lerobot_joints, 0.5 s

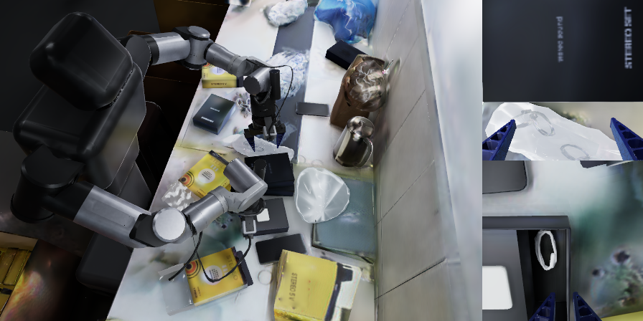R joints -70 -16 60 -61 -62 81 35, 396 0 67, -1 0 -100, -94 -34 1, 17. L joints -36 60 -28 -86 79 69 141, 428 271 119, 18 -37 -91, -94 -35 -5, 88. Camera 491 -474 1159, -11 54 -84, 98 21 0
{"right_j1.pos": -70.4, "right_j2.pos": -16.1, "right_j3.pos": 59.6, "right_j4.pos": -60.5, "right_j5.pos": -62.1, "right_j6.pos": 81.2, "right_j7.pos": 35.4, "right_grip.pos": 17, "left_j1.pos": -35.6, "left_j2.pos": 60.2, "left_j3.pos": -28.3, "left_j4.pos": -85.7, "left_j5.pos": 79.5, "left_j6.pos": 69.3, "left_j7.pos": 141.1, "left_grip.pos": 85}

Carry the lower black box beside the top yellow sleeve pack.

{"right_j1.pos": -69.0, "right_j2.pos": -14.1, "right_j3.pos": 60.7, "right_j4.pos": -56.2, "right_j5.pos": -61.3, "right_j6.pos": 78.2, "right_j7.pos": 33.2, "right_grip.pos": 18, "left_j1.pos": -35.6, "left_j2.pos": 60.2, "left_j3.pos": -28.3, "left_j4.pos": -85.7, "left_j5.pos": 79.5, "left_j6.pos": 69.3, "left_j7.pos": 141.1, "left_grip.pos": 87}
